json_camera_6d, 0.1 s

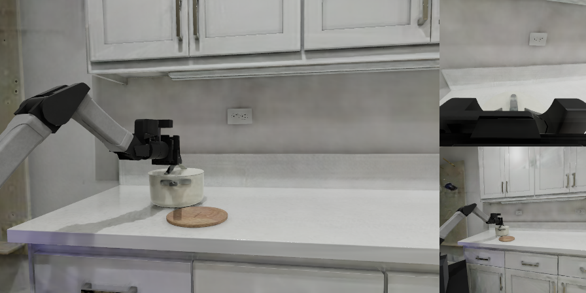R -167 56 1060, 31 1 95, 95 0 -31, 51. Camera 270, -1 -100 -6
{"arm": {"position": [-0.167, 0.056, 1.060], "rotation": [0.006, -1.000, 0.005, 0.952, 0.004, -0.307], "gripper": 0.051}}

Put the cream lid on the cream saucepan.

{"arm": {"position": [-0.170, 0.059, 1.049], "rotation": [0.032, -0.998, 0.049, 0.952, 0.015, -0.306], "gripper": 0.074}}
